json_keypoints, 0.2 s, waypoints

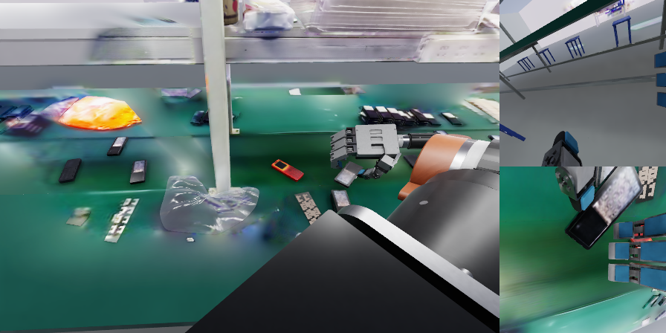R 341 -697 95, 19 -31 -93, -97 -18 -14, 40, tips -99 -60 139, -106 -122 140, -73 -127 132, -47 -142 128. L 297 482 -146, 88 30 -38, 29 -95 -8, 144, tips -104 36 147, -157 205 127, -127 221 127, -95 235 127. Base. Head -40 43. Camera 112 -39 662, 56 -47 -68, -64 -77 0
{"right": {"points": [317.8, -659.4, 206.3, 369.9, -691.7, 98.9, 311.9, -702.4, 90.5], "thumb": [-98.8, -60.0, 139.5], "index": [-106.2, -121.6, 140.0], "middle": [-72.7, -126.6, 131.6], "ring": [-46.6, -142.3, 128.1]}, "left": {"points": [192.2, 446.0, -101.0, 321.4, 403.5, -152.7, 273.6, 560.2, -139.8], "thumb": [-104.4, 35.5, 147.1], "index": [-157.1, 204.9, 126.9], "middle": [-126.6, 221.1, 126.8], "ring": [-94.7, 234.7, 126.7]}, "base": [0.0, 0.0, 0.000], "head": [-0.696, 0.750]}

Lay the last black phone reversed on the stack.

{"right": {"points": [296.3, -627.6, 208.0, 354.3, -644.8, 100.4, 302.5, -669.8, 92.1], "thumb": [-98.6, -60.0, 139.4], "index": [-106.7, -122.2, 140.2], "middle": [-72.7, -126.7, 131.6], "ring": [-47.1, -143.2, 128.6]}, "left": {"points": [192.8, 445.7, -102.1, 322.0, 403.2, -153.7, 274.1, 560.0, -140.7], "thumb": [-104.6, 35.5, 147.1], "middle": [-126.9, 221.6, 126.4], "ring": [-94.6, 234.5, 126.8]}, "base": [0.0, 0.0, 0.001], "head": [-0.696, 0.749]}
